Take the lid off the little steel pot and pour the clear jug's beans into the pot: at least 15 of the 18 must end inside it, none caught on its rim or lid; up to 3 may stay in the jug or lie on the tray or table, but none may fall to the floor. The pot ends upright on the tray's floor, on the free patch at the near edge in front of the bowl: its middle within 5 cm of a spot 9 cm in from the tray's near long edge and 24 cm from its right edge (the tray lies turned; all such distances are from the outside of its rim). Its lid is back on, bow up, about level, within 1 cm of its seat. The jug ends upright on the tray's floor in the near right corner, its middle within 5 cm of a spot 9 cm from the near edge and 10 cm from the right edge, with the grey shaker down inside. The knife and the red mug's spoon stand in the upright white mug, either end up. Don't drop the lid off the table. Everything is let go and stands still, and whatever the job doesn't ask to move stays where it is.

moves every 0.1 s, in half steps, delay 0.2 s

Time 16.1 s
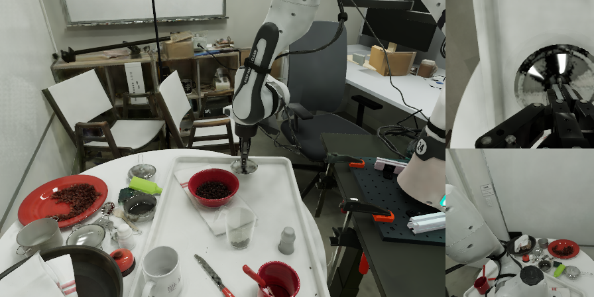C532 R515649458498600499494499400003e560488421

R471534515505500507498
R473530514505500507498
R473530514504500508498
R473530514504500508498
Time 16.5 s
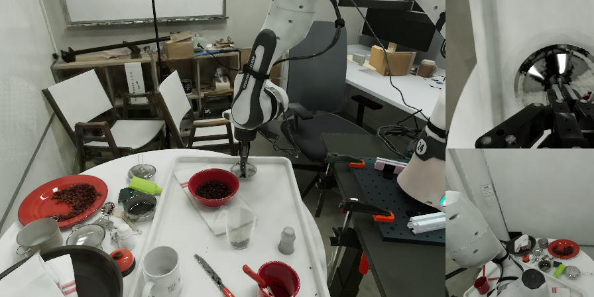C532 R515653459498600499494499400003e559492422

R473532511502500507498
R474528512502500507498
R474524512505500507498
R474518512505500507498
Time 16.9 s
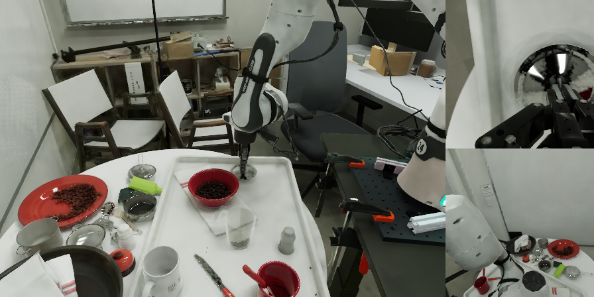C532 R514655459498600499494499400003e558494423

R474516512505498507498
R473514511505498507498
R473514511505498507498
R478514507503500505498
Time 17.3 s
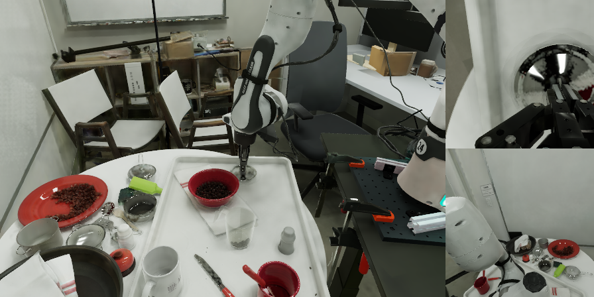C532 R514656459498600499494499400003e558495423

R488512505
R495506503
hold
hold
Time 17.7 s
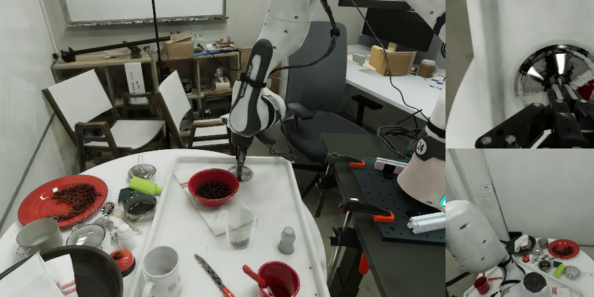C532 R511658460495600501495501400003e557497423

hold
hold
hold
hold
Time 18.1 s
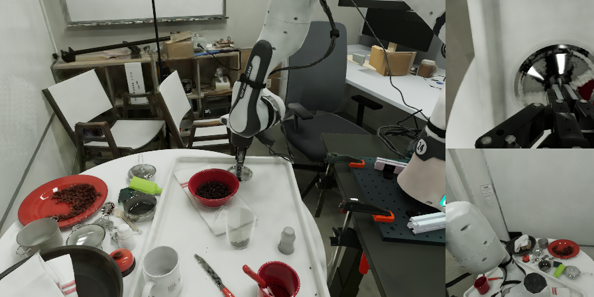C532 R511658461495600501494501400003e557497424

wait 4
R501498498498500499522
R501498498498500499522
R501498498498498499519
R501498498498498499510
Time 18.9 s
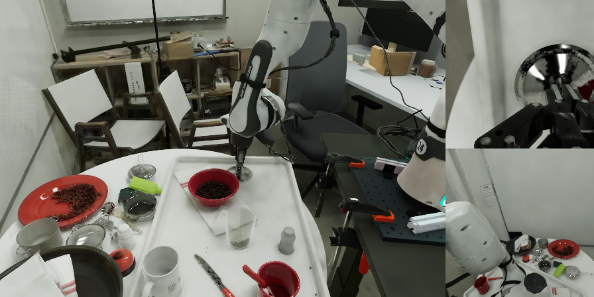C532 R511658461495600501494501400009e557497424

hold
hold
hold
hold
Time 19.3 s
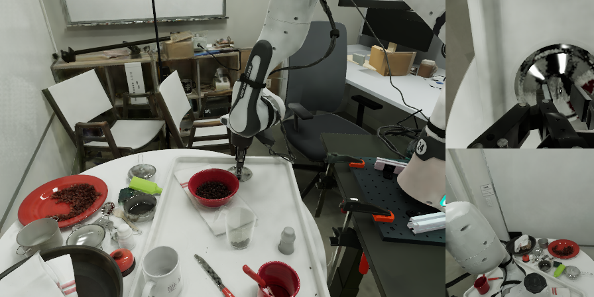C532 R511658460495600501495501400024e557497424

hold
hold
hold
R500474500
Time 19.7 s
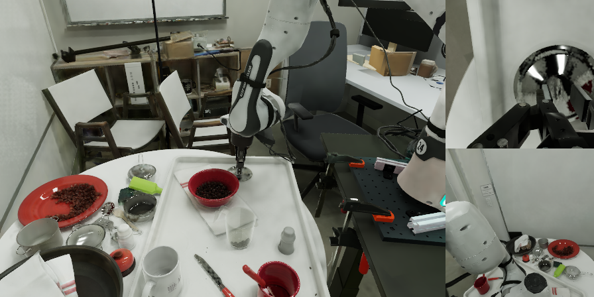C532 R511658460495600500495500400024e557497424

R500450500
R497416497
R498388490500502500500
R484380476500504500540
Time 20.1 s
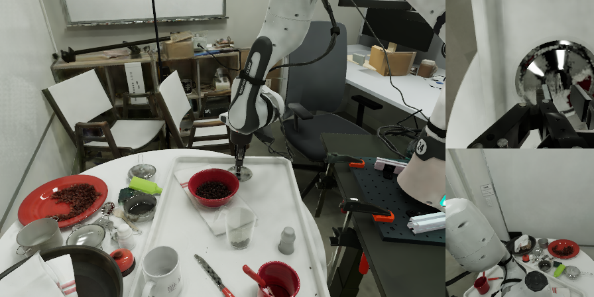C532 R510655461495600500495500400024e558495423

R471382460503506500540
R456414444503508500540
R445444435504512498540
R442472435503512497537
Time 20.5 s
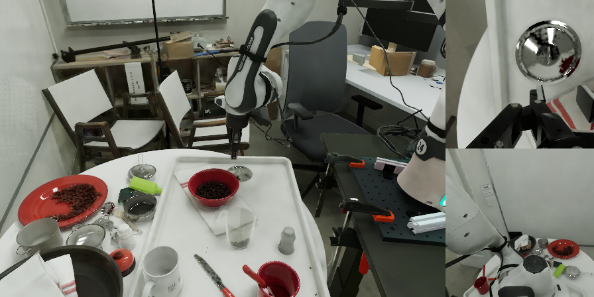C532 R505639459493600499495499400041e562484418

R440492441503514497529
R433500449504514498519
R427504454503514500510
R442508472504512501500
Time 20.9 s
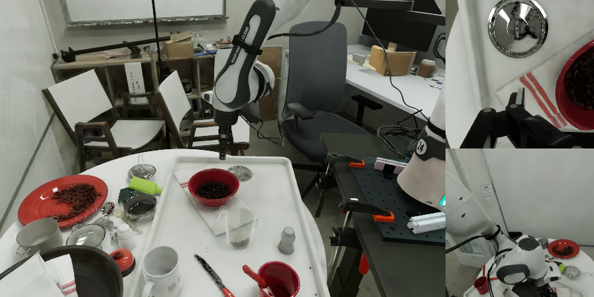C532 R495632448493600499492499400078e560479410

R440514472504512501500
R435520471504514498500
R423522464504514498500
R435524474504512498500
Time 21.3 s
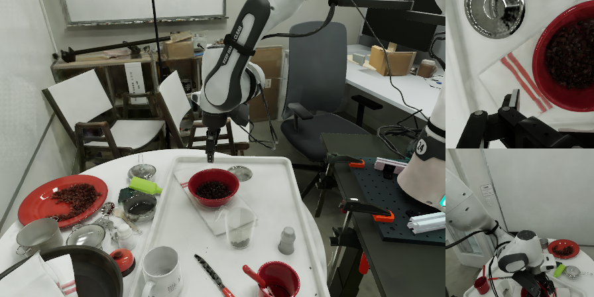C532 R487630441492600499489498401083e557480405

R432524471506512500500
R429524469504512501500
R420524464504514501500
R435524474504512501500
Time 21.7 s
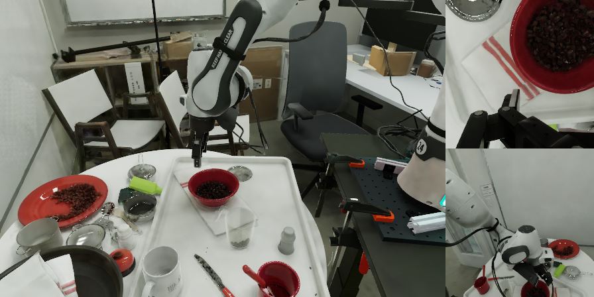C532 R477630434493600500485499401083e554483400

R432524471506512500500
R429524469506512500500
R417524461506514500500
R434524470506512500500
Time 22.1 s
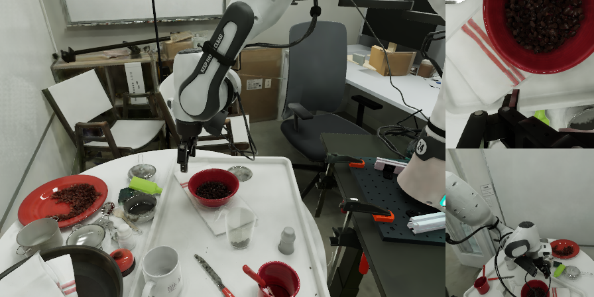C532 R468630428492600500482498402083e551486396

R431524470504512501500
R428526468504512501500
R419526463504512501500
R434526473506510500500
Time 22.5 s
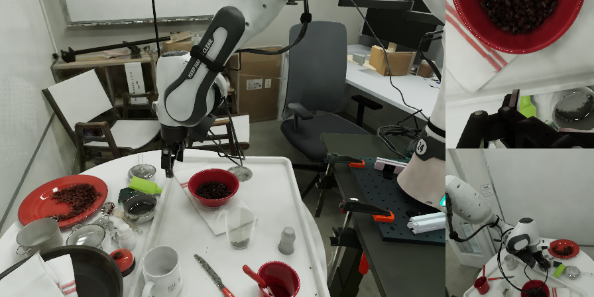C532 R459630421491600500479498402083e548490392

R429526469506510500500
R425528465507512501500
R416526460507514501500
R410532455507514501500
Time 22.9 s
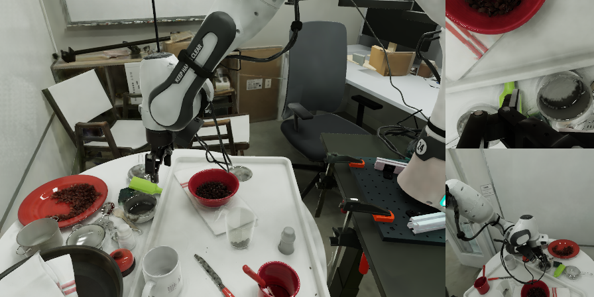C532 R450630415491600500476498403083e545494389

R413536457507512501500
R422540465507510501500
R439552479507508501500
R454558490507508501500
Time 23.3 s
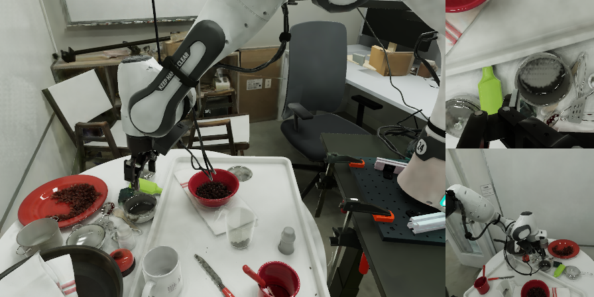C532 R439630407491600500471497404083e542501385

R466562497507506501500
R472558499507506501500
R477550499507506501500
R482544500507506501500
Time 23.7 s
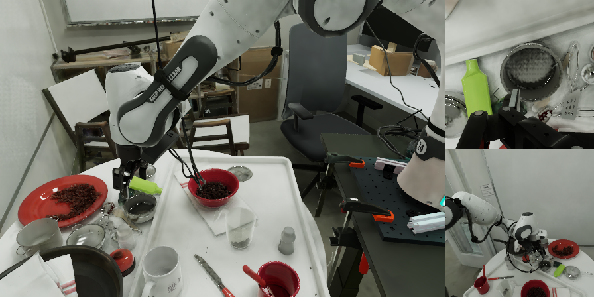C532 R434634404491600500470497405083e540509384

R486542501507504501500
R489542501507504501500
R490542502507504501500
R492540504507504501500
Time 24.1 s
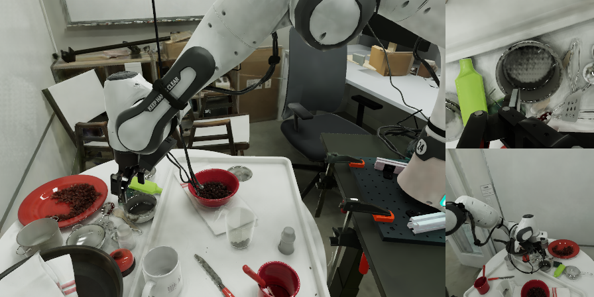C532 R432638404490600501469497405083e539513384

R492534504507504501500
R492528504507504501500
R493524502507504501500
R495524503506504500500
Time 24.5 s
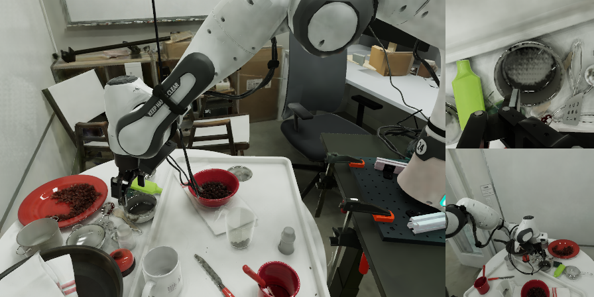C532 R432640404490600501469498405083e538516384

R495524503506504500500
R496522502506504500500
R497516500
R497508500
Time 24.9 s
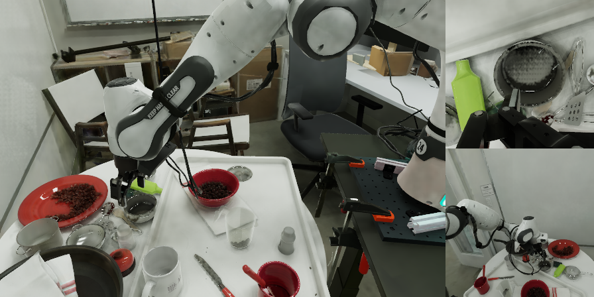C532 R432641404490600502468498405083e538517383

hold
R499496504
R500496506
R503496503
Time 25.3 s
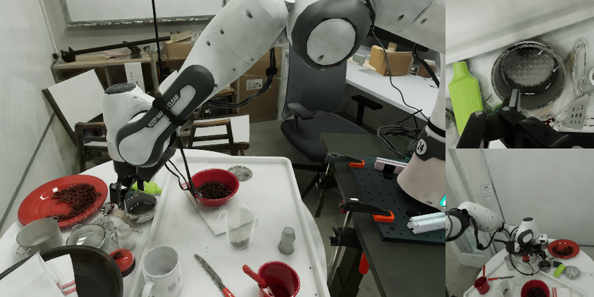C532 R431643403490599504467500406083e538520382

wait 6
R504498498
R503498497
R503498497
R498518490500500500460
R494536485500500500460
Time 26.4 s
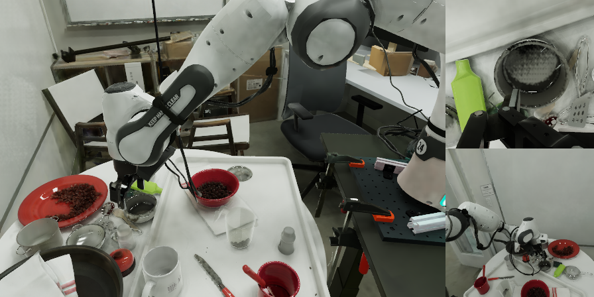C532 R431643404490599504467501406083e538520383

R493536486500500500460
R489548488500500500460
R482550490502500501466
R479548490502500501476
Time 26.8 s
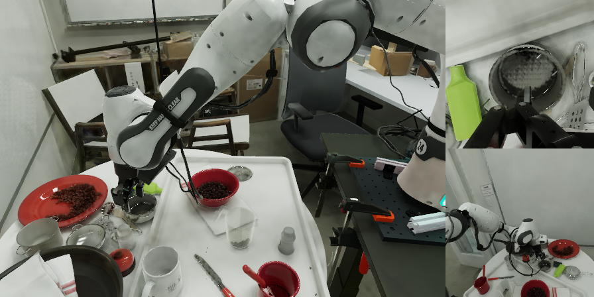C532 R432646402491600503467500406056e538521382

R480546493500500503486
R480542496500500503495
R481536497
R483530499
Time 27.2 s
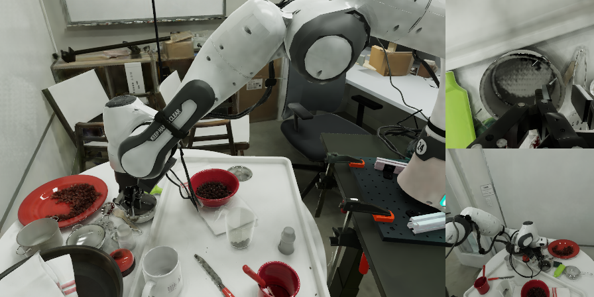C532 R432651401491600503467500405026e538526382

R483528499
R484528500
R484530500
R487526500
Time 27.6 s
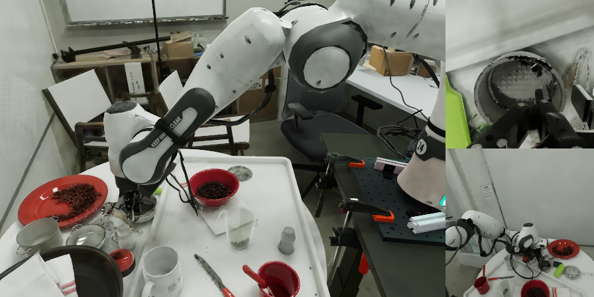C532 R431654401491600503467500405026e538530383

R487522500
R488518498
R490516497
R490514497
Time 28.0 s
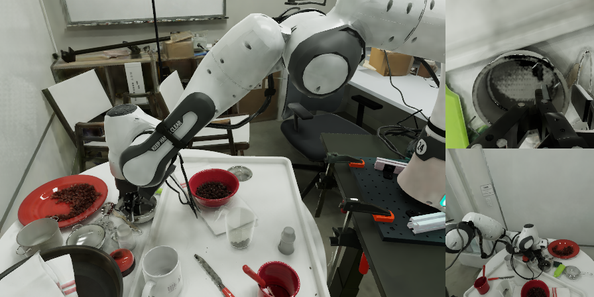C532 R431656401491600503467500405026e538532383

R491512498
R490510499
R490504499
R490500499
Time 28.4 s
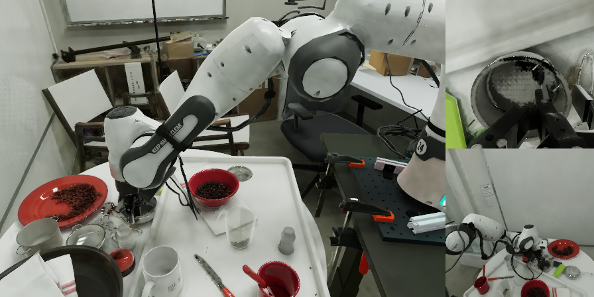C532 R431657401491600503467500406026e538534383

R492496501
R496494502
R499496502
hold
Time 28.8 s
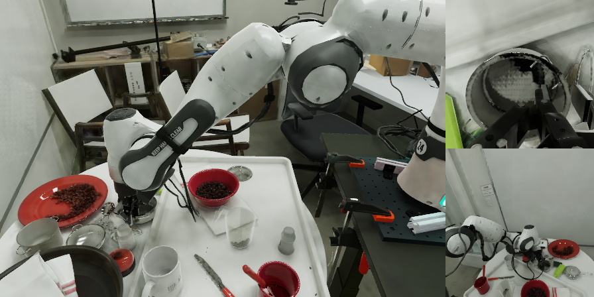C532 R429658400490599503467500406026e538536383

R504500501
R504500501
R504500501
R504500501
R504500501
R504500501
R504500501
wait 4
